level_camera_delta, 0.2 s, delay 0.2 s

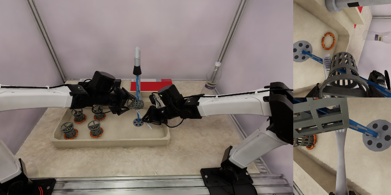R 7 513 425, -70 66 25, 71 64 31, 13. L -65 461 482, 67 58 47, 48 -81 33, 58. Camera 638, 2 66 75, 100 -2 0

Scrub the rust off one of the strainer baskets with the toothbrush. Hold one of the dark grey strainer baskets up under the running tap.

R501497499500500500487 L499500500500500500459
